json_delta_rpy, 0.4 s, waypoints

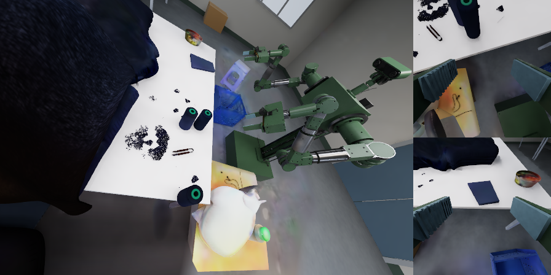R 638 -365 214, 85 0 -53, 0 -100 0, 86. L 694 272 168, 51 -16 -85, -31 -95 -1, 81. Base. Camera 1055 664 495, -35 -55 -76, -90 -4 44

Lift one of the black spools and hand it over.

{"right": {"position": {"x": 0.1, "y": 0.2, "z": 0.1}, "rotation": {"roll": 0.0, "pitch": 0.0, "yaw": 0.1}}, "left": {"position": {"x": 0.1, "y": 0.1, "z": 0.2}, "rotation": {"roll": 0.0, "pitch": -0.1, "yaw": 0.0}, "grip": 0.93}, "base": {"forward": 20.1, "left": 2.1, "turn_left": 0.0}}
